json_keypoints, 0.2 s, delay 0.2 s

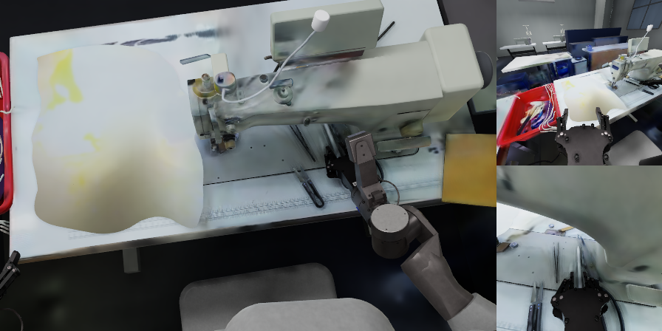R 420 -202 14, 82 15 -56, 18 -98 0, 22. L 260 440 240, 89 -36 -27, -37 -93 -1, 70. Camera 110 39 1057, 28 -4 -96, -15 -99 0
{"right": {"points": [322.0, -220.3, 80.7, 416.4, -181.9, 14.0, 423.7, -222.9, 13.8]}, "left": {"points": [153.0, 483.0, 272.1, 243.4, 398.1, 239.6, 277.2, 481.7, 240.4]}}

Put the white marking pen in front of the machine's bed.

{"right": {"points": [321.9, -220.0, 80.5, 418.1, -192.3, 13.6, 421.7, -212.0, 13.5]}}
